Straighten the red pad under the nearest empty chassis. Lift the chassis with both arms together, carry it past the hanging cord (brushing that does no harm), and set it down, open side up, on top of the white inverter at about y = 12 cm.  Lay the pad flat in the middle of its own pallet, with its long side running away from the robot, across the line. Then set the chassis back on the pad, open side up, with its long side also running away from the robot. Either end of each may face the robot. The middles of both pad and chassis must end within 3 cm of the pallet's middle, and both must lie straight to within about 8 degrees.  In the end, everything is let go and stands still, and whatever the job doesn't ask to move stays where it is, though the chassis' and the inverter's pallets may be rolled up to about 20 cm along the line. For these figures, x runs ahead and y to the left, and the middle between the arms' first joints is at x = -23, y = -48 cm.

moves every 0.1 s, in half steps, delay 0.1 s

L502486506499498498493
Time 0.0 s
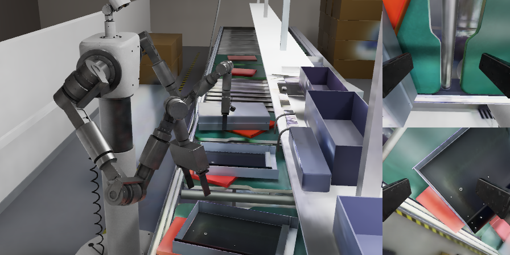C520 R507680589527596499553484417094e453666563 L545695800497600500492500400094e491666811

L505476507499498496493
L510454518499496492480
L516438526500494487482
L523432541499492485478
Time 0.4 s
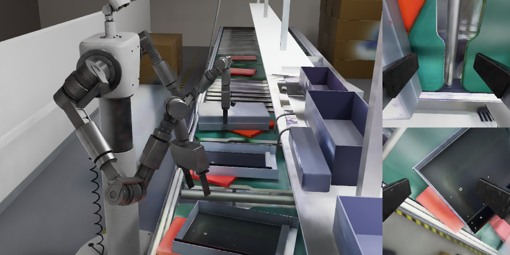C520 R507680589527596499553484417094e453666563 L546687804502600500494500400075e494664812

L527432552499492485483
L533438563500490487483
L537446568500488489487
L541446574502486489483
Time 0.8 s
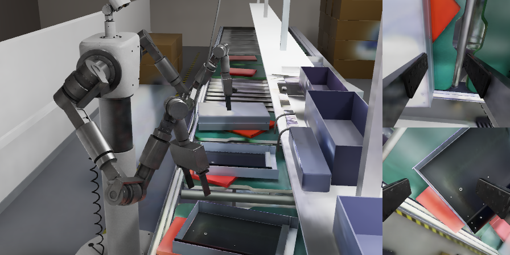C520 R507680589527596499553484417094e453666563 L552673816512599501502500400049e499657819

L543444578502486489487
L542446576500488489485e517456560
L541448573500488489488e514458559
L539446575502488487484
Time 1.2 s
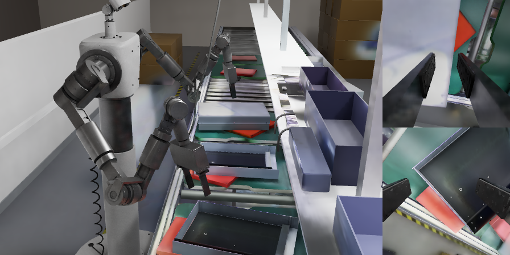C520 R507680589527596499553484417094e453666563 L560662832519598503511501401028e504648830

L543444578502486487487
L541448574500488489488
L537450570501488491491
L528464549502490493491
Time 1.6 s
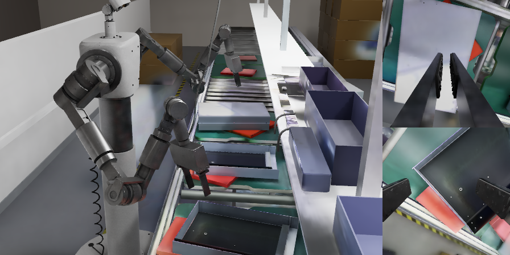C520 R507680589527596499553484417094e453666563 L568650849527596506521501402007e506639840

L520476533500494494494
L512490515
L503500503
L501504496
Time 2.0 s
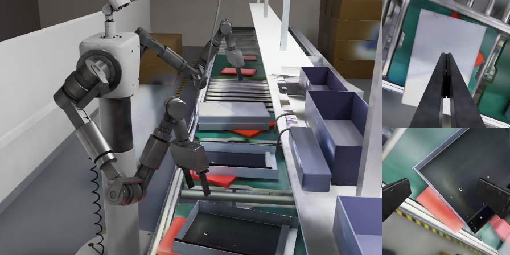C520 R507680589527596499553484417094e453666563 L571645856530595508525500403000e507635844

L502504495
L503504497
L503502497
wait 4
L503504503e499500503
L514516514500502500500e494502508
L527532529498504501500e489504517
L537546544496504499500e483506523
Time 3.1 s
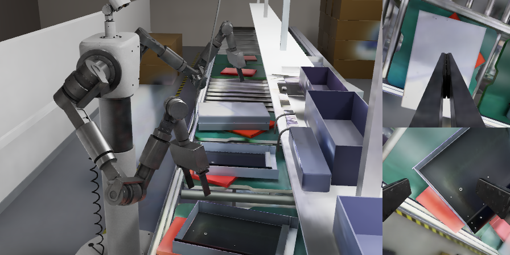C520 R507680589527596499553484417094e453666563 L574648857530595507523500403000e506635845

L544560559e477508530
L546574575497502497500e472510535
L542586589496502495500e467510539
L537594604495498493500e466508542
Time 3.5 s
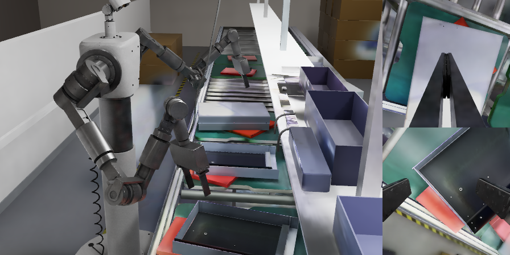C520 R507680589527596499553484417094e453666563 L583661870532595503521496402000e502637851

L529598617497496492500e464506542
L515600626501494491500e464502542
L503598633503492490500e462502543
L489596636504492492500e465498540
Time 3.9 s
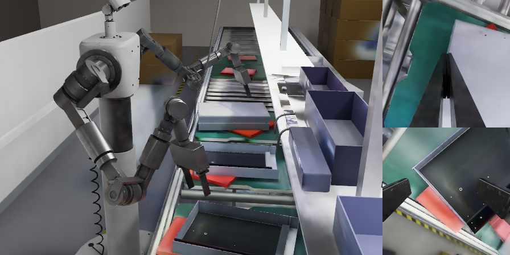C520 R507680589527596499553484417094e453666563 L589682895538592504523494403000e494638860

L477586633506490492500e468496537
L468574626508490493500e469496532
L464564613509490495500e474496528
L465550593507492495500e478496523
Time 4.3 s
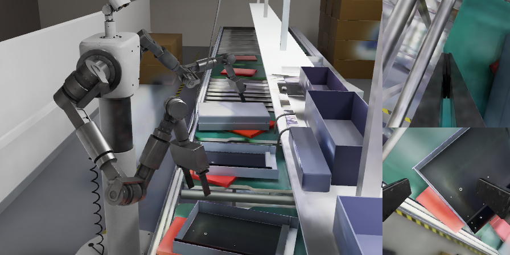C520 R507680589527596499553484417094e453666563 L584700922543590510529497404000e488637867

L469536568505494496500e483498517
L481518541503496497500e489500510
L493506515e495502504
hold
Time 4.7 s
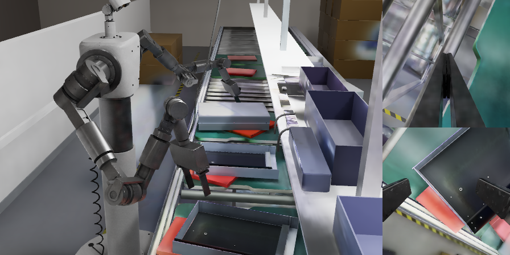C520 R507680589527596499553484417094e453666563 L579706934545588515532500405000e485637870

hold
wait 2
L500508500
L499516498
L499522496
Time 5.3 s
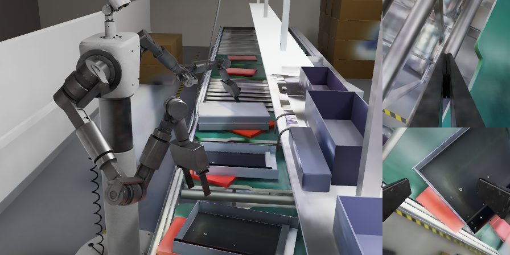C520 R507680589527596499553484417094e453666563 L579707934545588515532500405000e485637870

L500526494
L500528494
L500528494
L500520494
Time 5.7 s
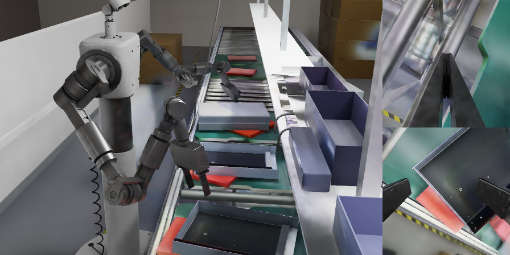C520 R507680589527596499553484417094e453666563 L579712933545588515533500405000e485638869

L497516486
L497516480
L497514486
L497506484
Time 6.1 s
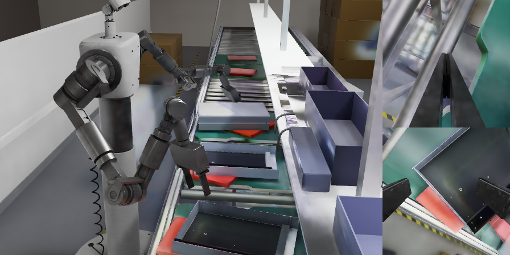C520 R507680589527596499553484417094e453666563 L579715931545588515532500405000e483642867

L498500475
L496502470
L496504472
L496504472
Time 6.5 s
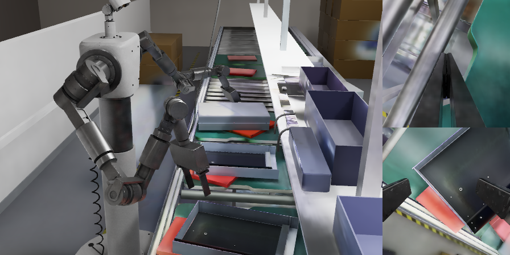C520 R507680589527596499553484417094e453666563 L579715927545588516532500405000e481647865

L496504470
L495504468
L494504472
L495504474
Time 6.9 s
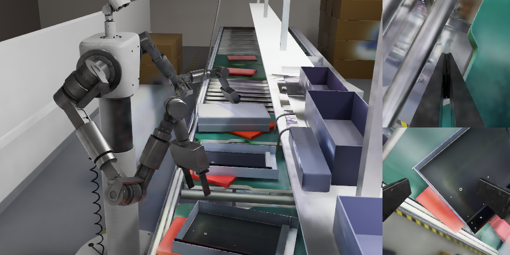C520 R507680589527596499553484417094e453666563 L578715921546588516532500405000e478651862

L496504472
L496504470
L497502467
L497502467
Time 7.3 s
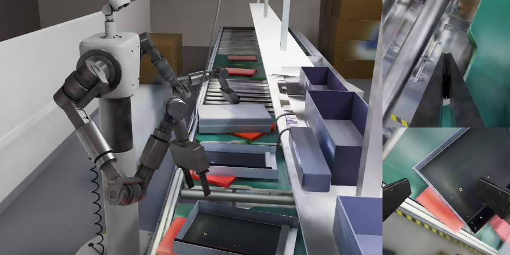C520 R507680589527596499553484417094e453666563 L577715916545588517533501405000e476655860

L496504465
L496504470
L497502473
L497502473
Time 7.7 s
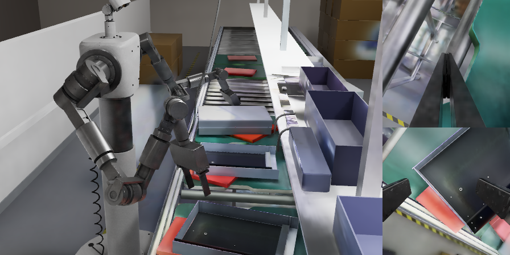C520 R507680589527596499553484417094e453666563 L577715910545588516532501405000e475659856

L498502469
L498502469
L495504468
L495504468
